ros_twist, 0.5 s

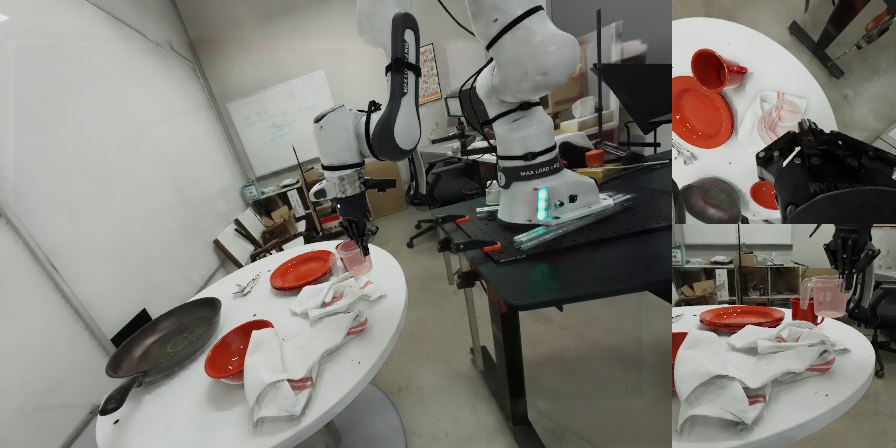R 435 92 146, 6 -9 -99, -67 73 -11, 4. Camera 354 685 428, 20 -93 -30, -95 -11 -30

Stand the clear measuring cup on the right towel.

twist: {linear: {x: 0.000, y: -0.001, z: -0.001}, angular: {x: 0.00, y: 0.00, z: 0.01}}
gripper: {position: 0.000}
